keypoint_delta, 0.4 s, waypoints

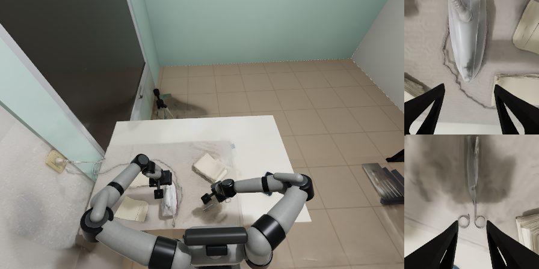R 69 1054 375, 0 100 -2, -49 2 87, 38. L -238 952 411, 0 100 0, -99 0 -11, 67. Camera 1129, -2 79 62, 100 3 0

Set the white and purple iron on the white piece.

R500510501502499497498500505 L503500501496500500505500498
